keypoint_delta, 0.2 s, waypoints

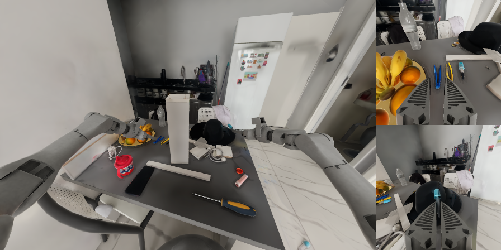R 339 391 669, -35 39 85, 93 9 35, 10. L -263 466 686, 37 68 64, 87 0 -50, 45. Base. Camera 524, 0 46 89, 100 0 0

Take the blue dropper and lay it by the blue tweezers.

R474485442484505486461498486 L500500500504500498496500503 B500500500
